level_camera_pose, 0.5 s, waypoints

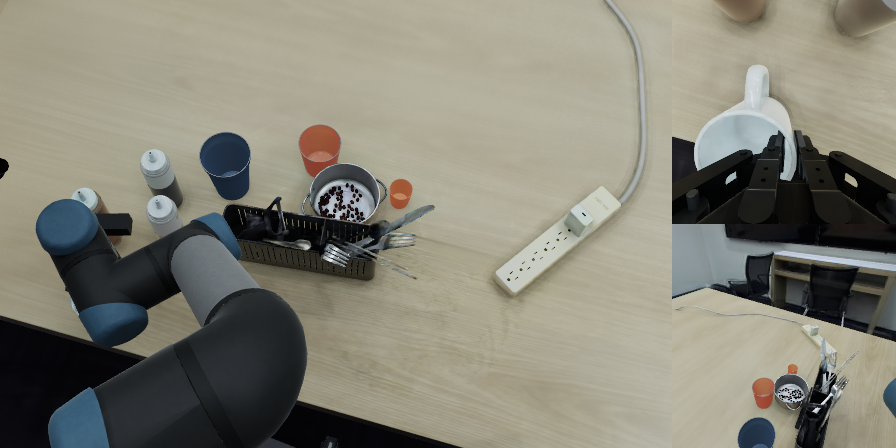R -349 1287 431, 0 100 -1, 100 0 1, 10. Camera 1360, 0 92 40, 100 0 0
R413822358500600499600500501010

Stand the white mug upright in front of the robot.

R417819358500600500600500493000
